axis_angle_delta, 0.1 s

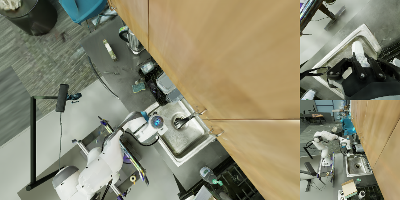R 434 -20 294, -1 1 -100, 75 66 0, 33. Camera 414 11 1367, 10 10 -99, 73 -69 1

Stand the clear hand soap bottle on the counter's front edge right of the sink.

position: -0.8 -8.5 0.4; rotation: -0.09 -0.03 -1.00 12.0; gripper: 0.0
